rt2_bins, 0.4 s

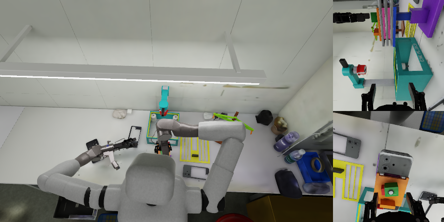R 289 -27 212, 0 0 -100, -18 98 0, 61. L 380 163 130, 32 -95 1, 0 0 -100, 70. Camera -126 -46 1235, 57 1 -82, 3 -100 1

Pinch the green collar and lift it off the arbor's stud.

0 129 126 110 128 130 148 36 128 128 128 128 128 128 1
